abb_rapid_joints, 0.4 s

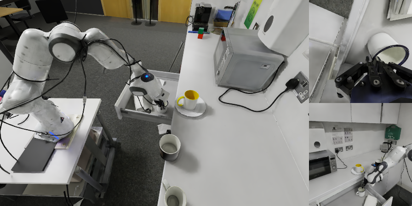R joints 18 39 -1 -112 30 170 -22, 663 183 -120, 31 17 -94, -21 97 11, 9. Camera 601 -458 629, -1 68 -74, 100 1 0
MoveAbsJ [18.5,39.0,-1.0,-111.9,30.4,170.2,-22.2], vmax, fine, tool0;
g_MoveTo 9.2;

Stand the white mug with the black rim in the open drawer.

MoveAbsJ [19.0,38.9,-1.5,-111.9,30.0,169.9,-22.2], vmax, fine, tool0;
g_MoveTo 42.5;
